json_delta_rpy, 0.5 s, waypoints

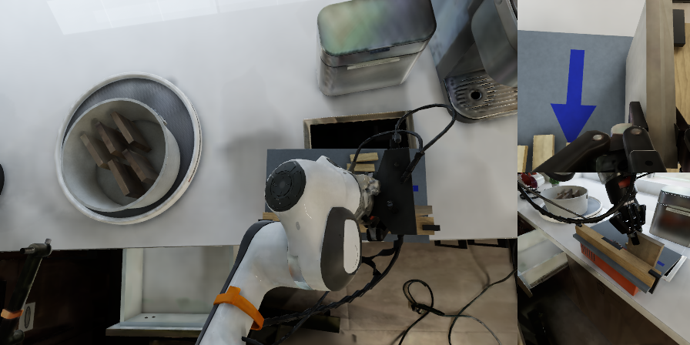R 519 -326 176, 1 -56 -83, -100 -7 3, 17. Camera 456 -173 881, 17 17 -97, 9 -98 -16

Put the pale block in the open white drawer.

{"arm": {"position": {"x": -0.5, "y": 7.4, "z": -0.4}, "rotation": {"roll": 0.1, "pitch": -0.1, "yaw": 0.1}, "grip": 0.00}}
